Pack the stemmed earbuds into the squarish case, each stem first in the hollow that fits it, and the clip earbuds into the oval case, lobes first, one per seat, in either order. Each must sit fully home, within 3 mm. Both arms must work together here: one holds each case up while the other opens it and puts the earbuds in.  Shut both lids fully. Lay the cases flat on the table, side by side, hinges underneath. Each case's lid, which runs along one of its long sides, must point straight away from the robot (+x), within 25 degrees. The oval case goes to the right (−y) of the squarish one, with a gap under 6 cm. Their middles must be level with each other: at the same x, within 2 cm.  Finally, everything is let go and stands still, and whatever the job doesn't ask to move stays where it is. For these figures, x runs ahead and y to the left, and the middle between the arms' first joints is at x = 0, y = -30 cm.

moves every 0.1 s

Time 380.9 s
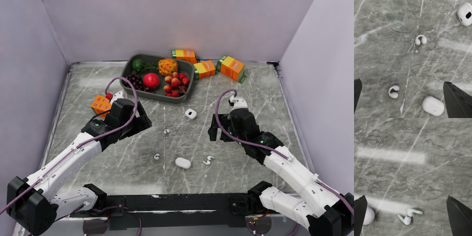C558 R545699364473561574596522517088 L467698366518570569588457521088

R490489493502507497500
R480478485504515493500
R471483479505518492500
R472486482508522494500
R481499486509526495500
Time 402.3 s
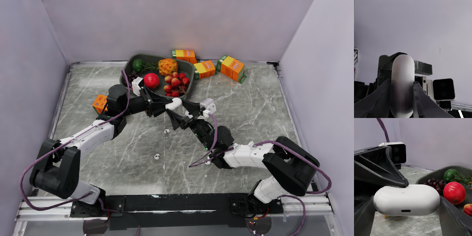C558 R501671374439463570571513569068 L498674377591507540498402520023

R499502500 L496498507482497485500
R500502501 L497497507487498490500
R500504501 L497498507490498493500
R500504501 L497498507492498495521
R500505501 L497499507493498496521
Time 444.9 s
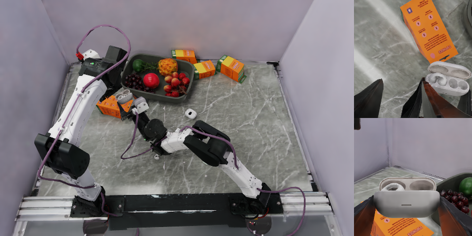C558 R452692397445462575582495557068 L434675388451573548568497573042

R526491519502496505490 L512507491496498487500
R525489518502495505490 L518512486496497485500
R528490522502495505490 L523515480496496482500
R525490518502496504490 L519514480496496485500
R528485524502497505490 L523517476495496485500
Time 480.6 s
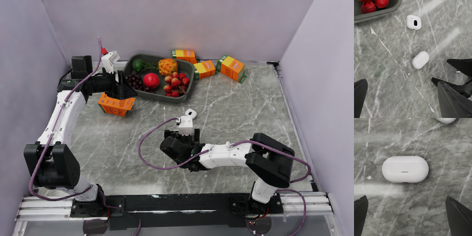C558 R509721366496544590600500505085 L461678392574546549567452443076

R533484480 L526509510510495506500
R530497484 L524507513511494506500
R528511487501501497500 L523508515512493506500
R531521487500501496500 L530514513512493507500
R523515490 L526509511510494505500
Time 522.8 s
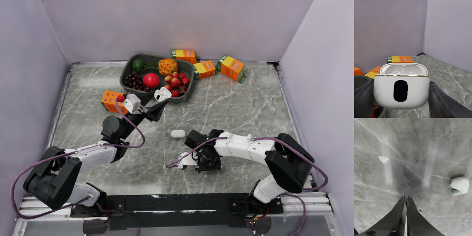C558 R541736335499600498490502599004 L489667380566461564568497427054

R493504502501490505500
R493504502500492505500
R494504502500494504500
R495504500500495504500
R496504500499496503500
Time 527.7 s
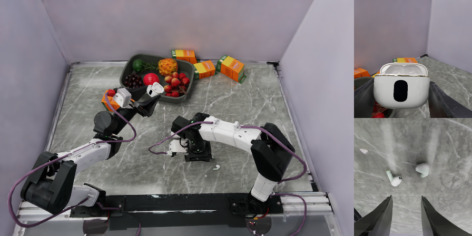C558 R533725344510599497496503600032 L482663383566461564568496427054

R500503516502512485500 L500498500
R499505516502511487500
R502502511502509490500
R504501507502507492500
R504502505502505493500
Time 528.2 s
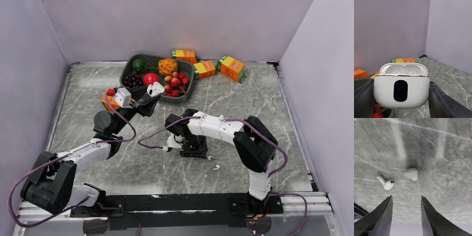C558 R532728348520598496506503600032 L482663383566461564568496427054

R504504504502505493500
R504506504502505493500
R503506505502505493500
R502505505502504494500
R501503505503503495500
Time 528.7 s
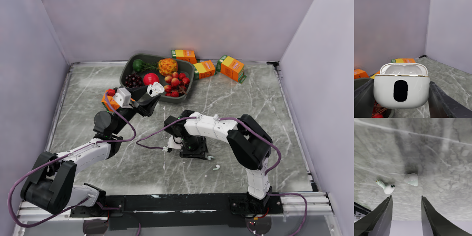C558 R533731348525597494510503599032 L482663383566461564568496427054

R501500505503503496500
R501498505503502497500
R500498505503501497500
R500498505502501497500
R500498505502501498500
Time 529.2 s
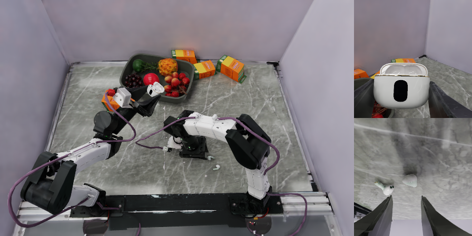C558 R533732349526596495511502599032 L482663383566461564568496427054

R500498503
R502498501
R503498500
R502499500
hold
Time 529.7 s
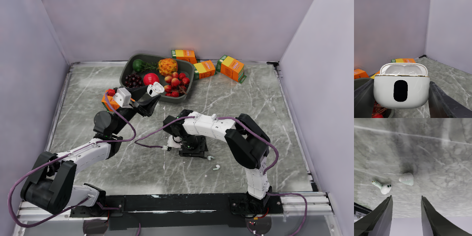C558 R533731350527596496512500599032 L482663383566461564568496427054

hold
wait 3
R503507499500503500500
R505513499500505500500
R507517498500506500500
R507520497500506500500
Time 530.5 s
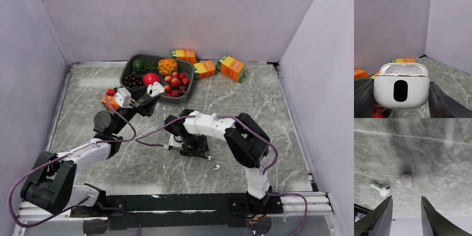C558 R534733350528596495516500599032 L482663383566461564568496427054

R506517496500504500500
R504516496
R503515497
R504516497
R504516497
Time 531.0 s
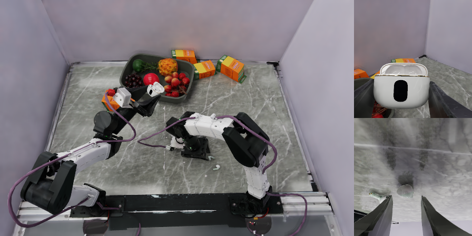C558 R535736350528596495518500598032 L482663383566461564568496427054

R503513497
R502511497
R502509497
R503509497
R503508496
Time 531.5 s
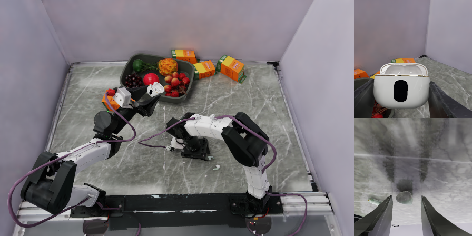C558 R536738350527596495518499598032 L482663383566461564568496427054

R503507496
R503507496
R503507496
R503506496
R501503498
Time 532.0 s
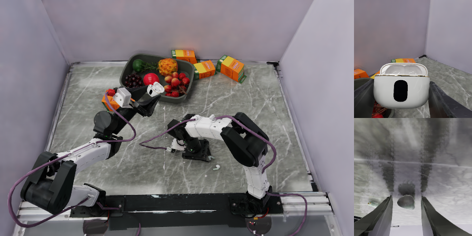C558 R537740349528596495518500598032 L482663383566461564568496427054

hold
hold
hold
R499500500499501500494
R499500500500500500494
R499500500500500500488
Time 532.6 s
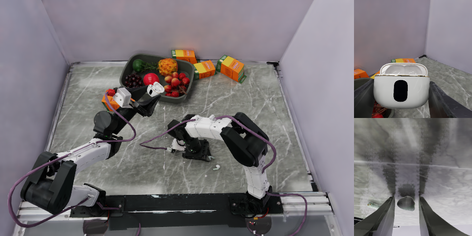C558 R537740349528596495518500598026 L482663383566461564568496427054

R499500500500500500488
R499500500500500500488
R499500500500500500489
R499500500500500500491
R499499500500500500494
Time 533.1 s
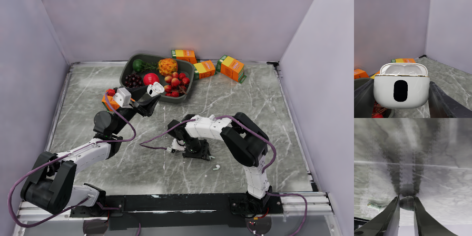C558 R537740349528596495519499598016 L482663383566461564568496427054

R500500500500500500494
R500500500500500500504
R500500500
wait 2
R500495500 L498501485500506500490
R500490500 L495502470501512500490
R500488500 L495503464501514500490
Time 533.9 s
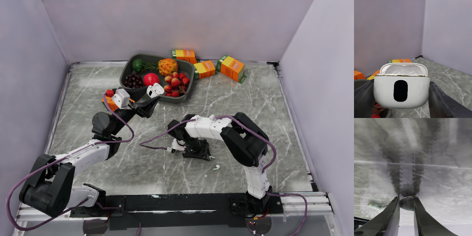C558 R537740349528596495519500598016 L482662379569460560565497424054

R499488501 L495508456500515500490
R499489501 L498510453499515500490
R499491501 L498514448498515500490
R500492500 L498512459498511500490
R500492500 L499511460498511500490
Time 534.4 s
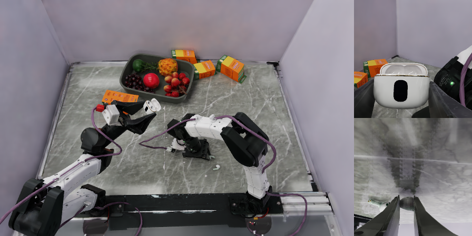C558 R537739349529596495519500598016 L480661362577457547552500415054

R499492500 L501512461497511501490
R499492501 L502516455495512501490
R499493501 L503516464494510502490
R498486502500501505500 L507514464493512502490
R497479502500501508500 L513515465491514503490
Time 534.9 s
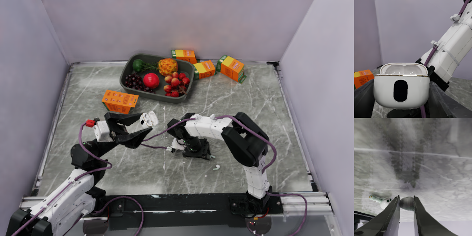C558 R537737349528596494519501598016 L479657346581453535543505410054

R496473502500501511500 L517518462490516504490
R496477503501500509500 L514519471490513504490
R495472503500499512500 L517518478490513504490
R492466504499498514500 L522518485489514505490
R491459506498499517500 L526514483490517505490
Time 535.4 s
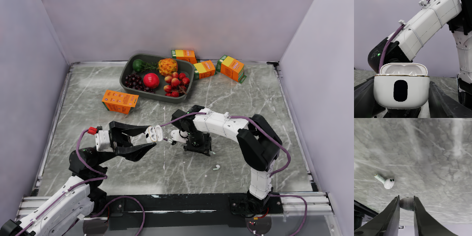C558 R535726350515599494522502597016 L485657334587455521526504403054

R487453509499498520500 L523518488492517504490
R485454508498497520500 L517519494495516503490
R484457506497496519500 L512519497498515501490
R482459505497495519500 L507513495500511500490
R480459505498495520500 L501506492501507498490
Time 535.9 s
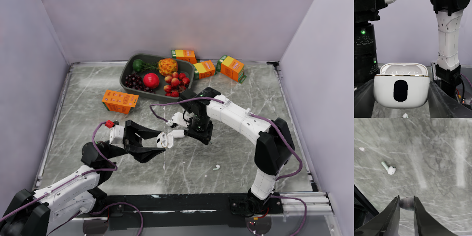C558 R530709355493600494522508597016 L492665334592461509508496400054

R480459505498495521500 L497501491502504498490
R478457505499494522500 L495500492502502498490
R475456506499494523500 L497505496
R475459504500493521500 L498509499497501501490
R474459503500493522500 L499509500497500501490
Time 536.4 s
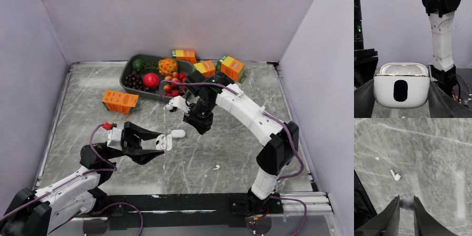C558 R523692358470595494517512598016 L491664331591459505506500400054

R474460501500492523500 L500506501
R475464501499492521500 L500503501
R474463500500491523500
R471461499501491524500
R474469499500491521500 L501501501
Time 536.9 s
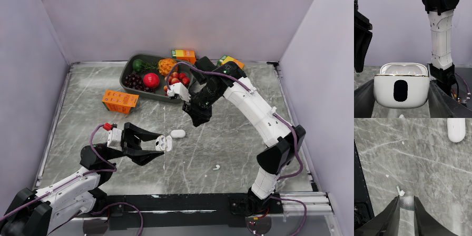C558 R517678358449586492509514599016 L491665331591459506506499400054

R473466497502490523500
R472463495502489525500
R476470496502490521500
R474463493505489525500 L501501502
R473458490507488528500 L500501502
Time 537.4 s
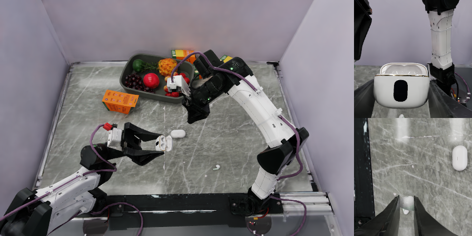C558 R511668355434574487499517599016 L491665331591459506506498400054

R472455485509486531500 L500501502
R472453481510485533500
R474459478510484533500
R474464478510483532500
R474469477510482532500
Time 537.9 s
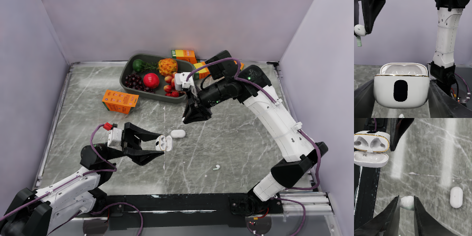C558 R506655347416552483483506598016 L491665331591459506506498400054

R475471476511481531500
R477475476512480530500
R479477477513481530500
R480483478513480529500
R481487478514480528500
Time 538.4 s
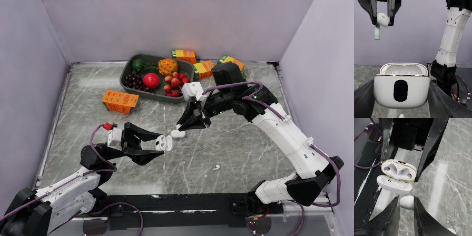C558 R502651337409529471467491594016 L491665331591459506506498400054

R480493485512484522500
R481498491509489517500
R483501496507492512500
R486503498505495509500
R488503498505496507500
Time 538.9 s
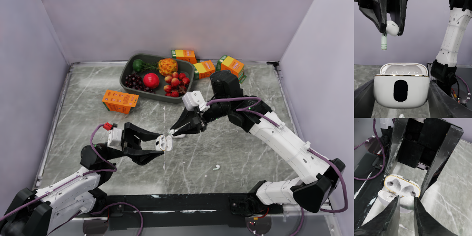C558 R498653334408520465461481590016 L491665331591459506506498400054

R490502498504496506500
R491503498504496505500
R491505499503497504500
R491508499503497504500
R492507499503497504500
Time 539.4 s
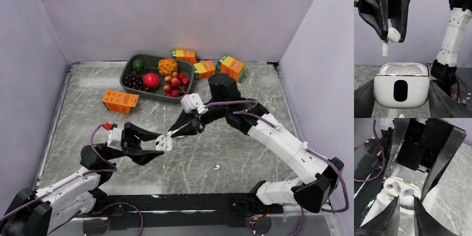C558 R497655334409519464460480590016 L491665331591459506506498400054

R493504500503498504500
R494501500503498504500
R494500499503498504500
R494501499503498503500
R495501499503498503500
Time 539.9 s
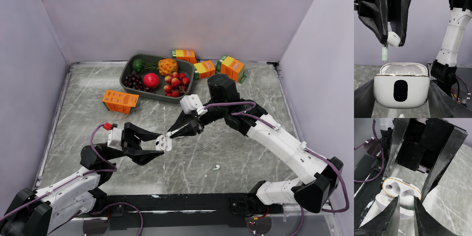C558 R496655333409518463460479589016 L491665331591459506506498400054

R495501500503498503500
R496500501503499503500
R497499501502499502500
R498498500
hold
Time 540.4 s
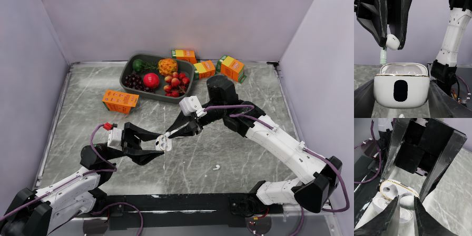C558 R495655333409517463460476588016 L491665331591459506506498400054

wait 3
R500502499
R499505498499500501500
R498507497
R498509496
R500505497
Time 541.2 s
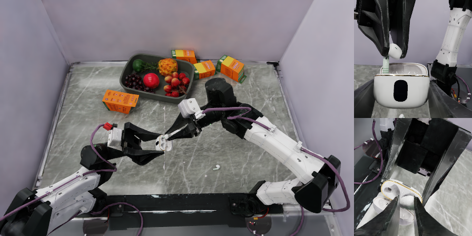C558 R494658333409516462459477588016 L491665331591459506506498400054

hold
R502499499
hold
hold
hold
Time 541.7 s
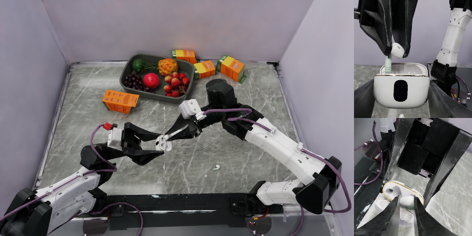C558 R495657332409515462459476588016 L491665331591459506506498400054

hold
hold
R499501502
R499501502
R499501502
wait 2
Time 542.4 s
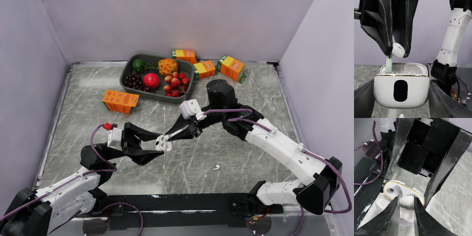C558 R495657332409515462460476588016 L491665331591459506506498400054

hold
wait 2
R499502501
R498503501
R497504501
R496506502
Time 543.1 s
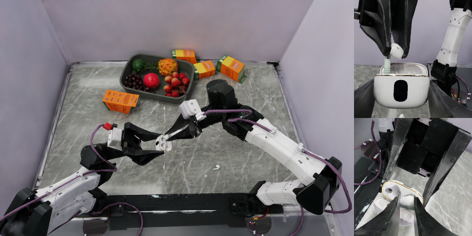C558 R495658332408515463460476588016 L491665331591459506506498400054

R496506502
R495507502
R496507502
R496507502
R497506502
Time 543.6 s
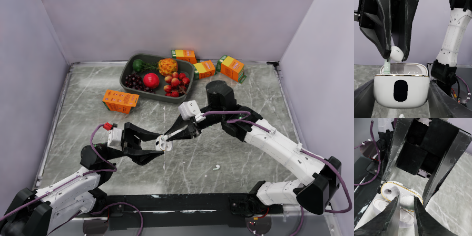C558 R494658332408515463460475588016 L491665331591459506506498400054

R497506502
R497506502
R497506502
R498506502
R499504501
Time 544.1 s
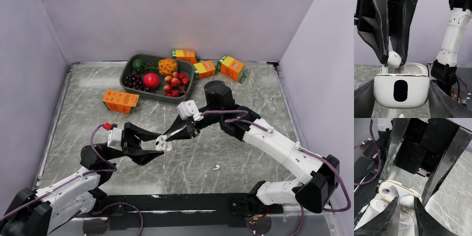C558 R493659333409515463460476588016 L491665331591459506506498400054

hold
hold
hold
R500499500500501501514
R500499500500501501507
